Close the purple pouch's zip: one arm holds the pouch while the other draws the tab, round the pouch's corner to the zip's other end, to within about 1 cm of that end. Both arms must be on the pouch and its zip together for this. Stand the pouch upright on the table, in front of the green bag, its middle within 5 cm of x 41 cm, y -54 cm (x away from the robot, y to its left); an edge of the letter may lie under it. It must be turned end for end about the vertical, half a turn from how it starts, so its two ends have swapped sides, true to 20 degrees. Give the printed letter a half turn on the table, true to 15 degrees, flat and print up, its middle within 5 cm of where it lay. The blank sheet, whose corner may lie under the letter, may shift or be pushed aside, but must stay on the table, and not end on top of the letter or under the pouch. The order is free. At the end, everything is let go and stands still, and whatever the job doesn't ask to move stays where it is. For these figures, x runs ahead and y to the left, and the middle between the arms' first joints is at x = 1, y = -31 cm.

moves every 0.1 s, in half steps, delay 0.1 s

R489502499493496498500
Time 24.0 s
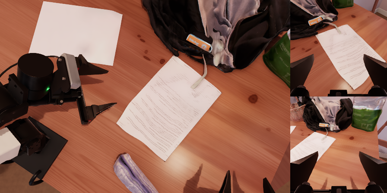C577 R558645233515544589402492520088 L477643287582553520472507596088

R479504499486490496500
R463506498477484493500
R456508499471480492500
R452510497467478490500
R452512494467478490500
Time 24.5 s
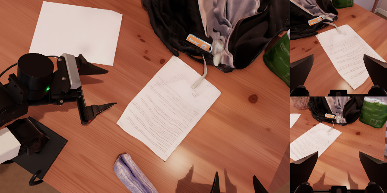C577 R551645233507556582400498509088 L477643287582553520472507596088

R449512494464478490500
R449510494464480490500
R451510493465480492500
R451510493467480490500
R451510493465478492500
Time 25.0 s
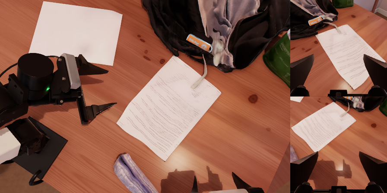C577 R538647232498577564401506489088 L477643287582553520472507596088

R451510493465478492500
R449510494465478492495
R447512491465478492495
R447510491465478492500
R449510490465476492500
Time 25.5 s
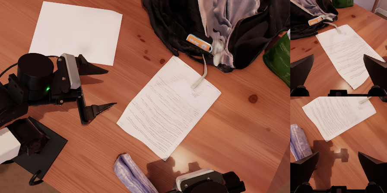C577 R526649232495592538406508467084 L477643287582553520472507596088

R449510490463476491500
R449510490463476491500
R447508488464476490500
R449510487464474490500
R449510487463474491500
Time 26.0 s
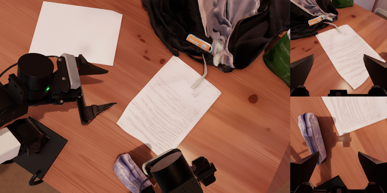C577 R515650231497599514413504451084 L477643287582553520472507596088

R450510486463476491500
R446514486467478490500
R444518488471482492500
R465514492482490496500
R471514492490494497500
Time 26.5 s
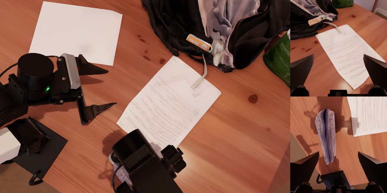C577 R502653231502600491422496437084 L477643287582553520472507596088

R471514495493496498500
R466520496493498498500
R472518499
R480512498
R483510498
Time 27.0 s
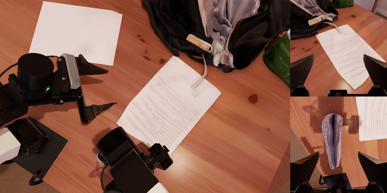C577 R496656232503599488424495435084 L477643287582553520472507596088

R485510497
R482510496
R483510495
R485510497
R485510497
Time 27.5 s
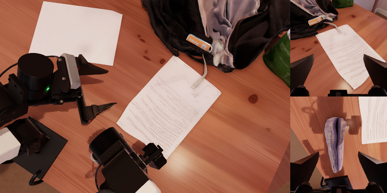C577 R493657232503599489424495435084 L477643287582553520472507596088

R490508497
R495506497
R499504496
R499504496
R499504496
R499502496
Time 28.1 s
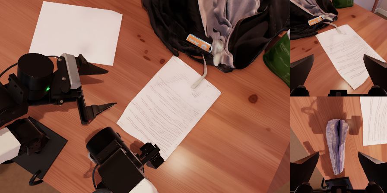C577 R491658232503599488424494436084 L477643287582553520472507596088

R499500496
hold
hold
hold
hold
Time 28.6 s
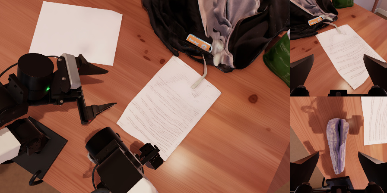C577 R491658232503599487423494436084 L477643287582553520472507596088

R500512497500500500495
R500522497500500500495
R500536497500500500494
R499540498
R499530498
R497524500
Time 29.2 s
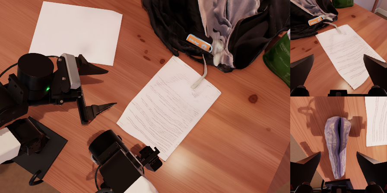C577 R492665230504599486423494436077 L477643287582553520472507596088

R497524500
R497524500
R499520498
R500514500
R500514500
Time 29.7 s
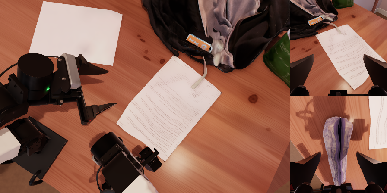C577 R492669230504599486423494436077 L477643287582553520472507596088

R498516501
R499518498
R499514498
R500508500501500502460
R498504501501500502460
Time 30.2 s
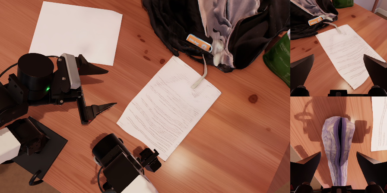C577 R492672229504599487423494436070 L477643287582553520472507596088

R500502503501500502460
R501500502502500499460
R501500502502500499460
R501500502502500499460
R501500502500500500460
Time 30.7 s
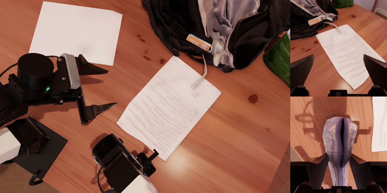C577 R491673229503599487423494436041 L477643287582553520472507596088

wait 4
R504494502500502500490
R507486502500506500490
R514478504500514500490
R521474504500520500490
R532478508500528500490
R539484507500536500490
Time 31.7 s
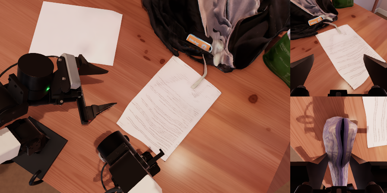C577 R494669231502599487418494443041 L477643287582553520472507596088

R546490510497542500490
R546492510497544500490
R546494510498546501490
R546494510498546501490
R546496513498546501490
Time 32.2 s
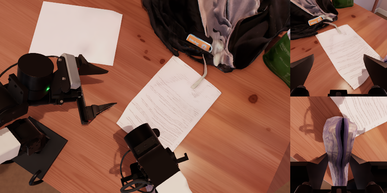C577 R507667234498599487403495476041 L477643287582553520472507596088

R546498513498546501490
R544498511500546500490
R544498511501546502490
R544498514501546502490
R545498515500546503490
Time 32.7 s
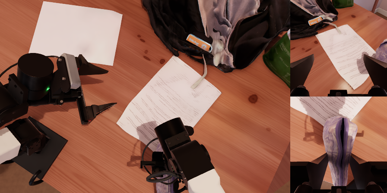C577 R517667237495599489400495508041 L477643287582553520472507596088

R544498514500546503490
R546498513500546500490
R544498514500546500490
R547498514500546500490
R547498514501546502490
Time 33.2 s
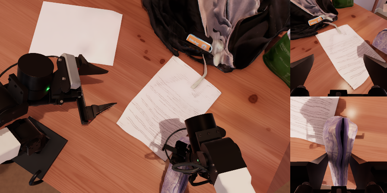C577 R528667240491599492410496543041 L477643287582553520472507596088

R546498513501546502490
R544498514501546502490
R545498515498546501490
R545498515500546503490
R545498515501546502490
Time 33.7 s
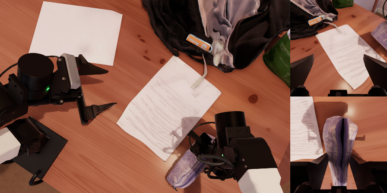C577 R540667244489599496434495575041 L477643287582553520472507596088

R545498515500546500490
R546498517500546500490
R548498516500546500490
R548498516501546502490
R548500516501546502490
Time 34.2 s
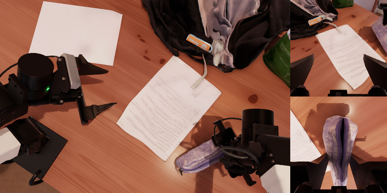C577 R552667247488599500464495593041 L477643287582553520472507596088

R546500517500546500490
R546500517500546500490 L525508496499496498493
R548498518500546500490 L551516490499494498493
R542498515500540500490 L569518491499488496484
R536500513500534500490 L573516496499486493488
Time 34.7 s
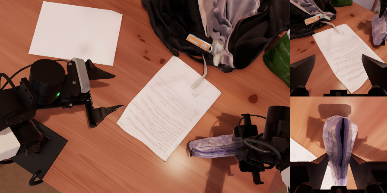C577 R561667251489599504495495600041 L483646285582554520471508595080

R533500510500532500490 L574514497499484493493
R522500508500522500490 L550506499499488493500
R521498507502520499490 L550504499501488492487
R525500509500524500490 L563508496499488493487
R533500510500528500490 L575516492499486493492
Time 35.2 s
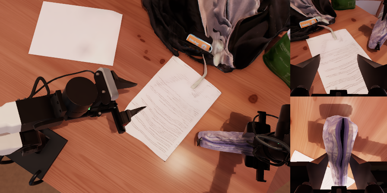C577 R568668253490599506515495599041 L497651283581553526464509593063

R525500509499522498490 L556504497501488492500
R521500507499520498490 L554504498501488492488
R523500507500522500490 L565508495499488493488
R529500508500526500490 L575514492498488494492
R522500505499520498490 L555506495499490493500
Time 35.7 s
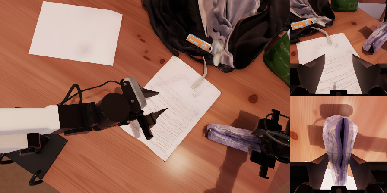C577 R573668255491599508532495595041 L512655281580551532458510590048

R518502506499518498490 L555508495499490493488
R519504505499518498490 L563514493499488493488
R523504507502520499490 L574520490498488494493
R518502504502514499490 L552512495499490496500
R517502505499514498490 L549516494499492496493
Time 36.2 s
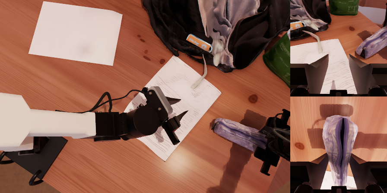C577 R578668256492599509545495589040 L526659278579549537452512587035

R519504505499516498490 L558526493500492497493
R521506504499518498490 L560530489500492497500
R522506505499520498490 L559534487500494497500
R522506508500520500490 L559540487
R519506505500516500490 L545536490
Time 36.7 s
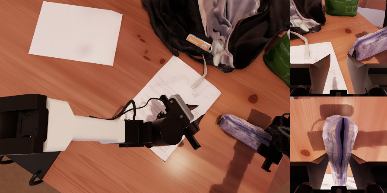C577 R582670257494599510556495583040 L540666275579547540449513585029

R515508503499512498490 L538530493
R512508503499510498490 L536526494
R512508503499508498490 L532530492
R511508501500508497490 L525526493
R508506501500506497490 L518518496
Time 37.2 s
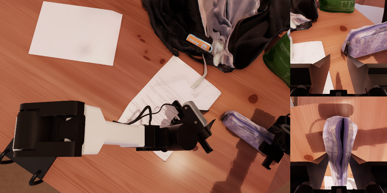C577 R584671258494599511562496578040 L549673273579547540449513585029

R507506499 L516514498
R506504498 L513514497
R504506499 L513516497
R504506499 L510516497
R504506499499504498490 L512516499
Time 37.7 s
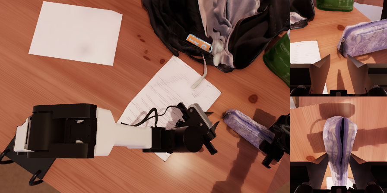C577 R585672259494599511563495578040 L552676272579547540449514585029

R505508496 L512516499
R505506496 L509512498
R503504498 L503508498
R503502498 L500506500
R503502498 L500506500
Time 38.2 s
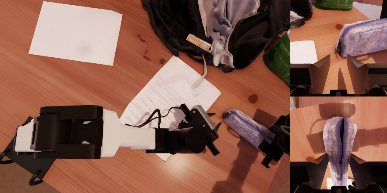C577 R585672259495599512564495577040 L554677272579547540449514585029

R503502498 L498506501
R503502498 L498506501
L500506500
L500504500
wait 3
L504502502
L508504504
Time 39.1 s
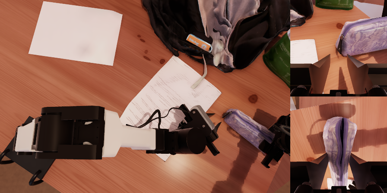C577 R585672259495599511564494577040 L554678272578547541448513584029

L511508507
L512510509
L515510509
L517512509
L517512509498502501495
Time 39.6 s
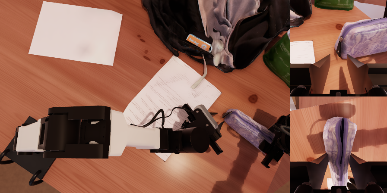C577 R585672259495599511564494577040 L558679273578546541448514584029

L513512507500502503495
L508510504
L508510504
L509512505
L509512505
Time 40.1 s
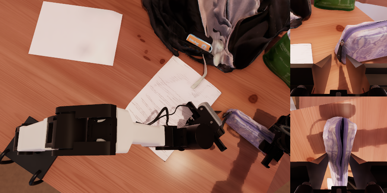C577 R585672259495599511564494577040 L560680275578547541447514584025

L508512504
L508510504
L502510503500504503475
L500508503500504503475
L497508502500502503488
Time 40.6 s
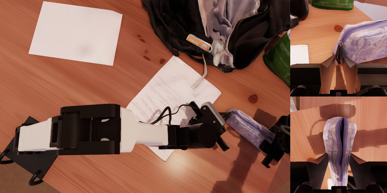C577 R586672259496599511564494576040 L562681275579547540449514585004

L497506502
L497506502
L497506502
L497506502
L497506502
L497506502
L497506502
L497504502
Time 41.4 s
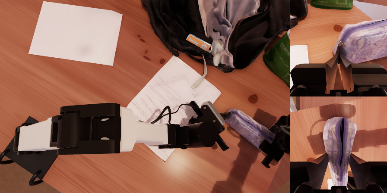C577 R586672259496599511564494576040 L562682275579547539449514585004

L497504502
L497504502
L497504502
L497502502
L498502501
L498502501
L498498501498500507497
L499492498494500512497
L496486495489502519497
L497480492483504524497
L497476492480506526497
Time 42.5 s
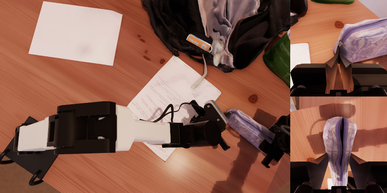C577 R585672259495599511564495576040 L561681275573558536448511585004

L497470492479506525497
L500466490480506523497
L501462489482504522497
R506502501 L506458488484504518497
R506502501 L509460488484504512497
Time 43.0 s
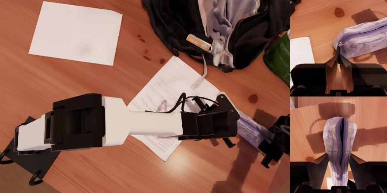C577 R585672258494599511564495577040 L559679274559577526448511585004

R506502501 L512462486486504508497
R506502501 L515462483489502506497
R506500501 L517462479490502503497
R506502501 L520460477491504502497
R506502501 L521462475490504500497
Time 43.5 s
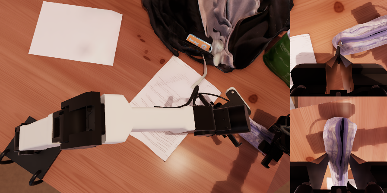C577 R585672258494599511564495577040 L559675273547586520447509584004

R506500501 L524464476490504497497
R504500499 L524466476492504493497
R504502499 L525468477493504488497
R506502501 L524470479493504488497
R506500501 L524470479494506487497
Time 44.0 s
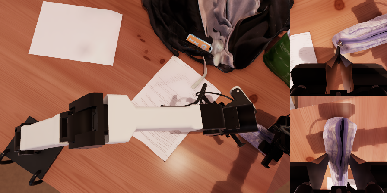C577 R585672258494599511564495577040 L559674273542589519446508584004

R504500499 L524470479494506487497
R506500501 L524470479494506487497
R504502502 L524470479494504487497
L521474481494504489497
L516480485495504491497
R497500502 L509490493496502495497
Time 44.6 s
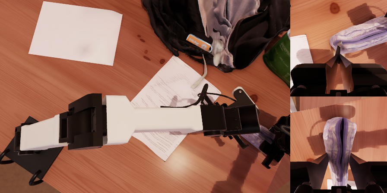C577 R586672258496599510564494577040 L561672271546587517447511584004

R495500504 L505496496
R495500504
R495500504
R494500505
R494500505 L500500500500500500523
R495500504 L500500500500500500523
